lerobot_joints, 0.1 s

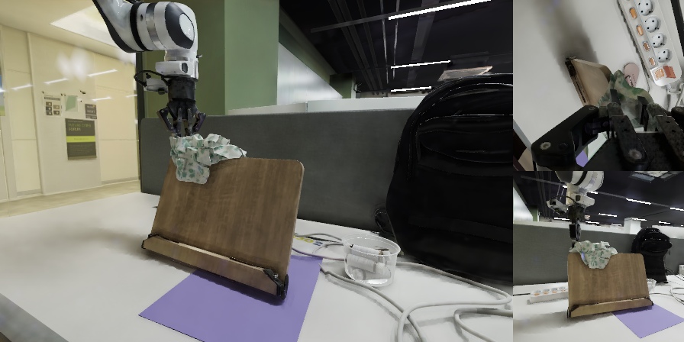R joints 12 19 5 -99 -2 118 132, 623 183 286, 0 0 -100, 91 -42 0, 22. Camera 85 -328 298, 88 45 -12, 46 -89 2
{"j1.pos": 11.6, "j2.pos": 19.4, "j3.pos": 5.3, "j4.pos": -98.6, "j5.pos": -1.7, "j6.pos": 118.4, "j7.pos": 131.7, "grip.pos": 25}

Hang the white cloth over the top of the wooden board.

{"j1.pos": 11.6, "j2.pos": 19.4, "j3.pos": 5.3, "j4.pos": -98.5, "j5.pos": -1.7, "j6.pos": 118.4, "j7.pos": 131.7, "grip.pos": 6}
